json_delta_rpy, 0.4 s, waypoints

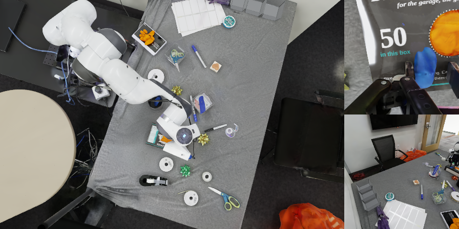R 627 -331 72, -3 1 -100, -99 12 3, 42. Camera 601 -371 1312, -4 12 -99, 96 30 0

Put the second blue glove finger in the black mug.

{"arm": {"position": {"x": 5.3, "y": -3.7, "z": -4.0}, "rotation": {"roll": -0.8, "pitch": -1.3, "yaw": 1.0}, "grip": 0.48}}
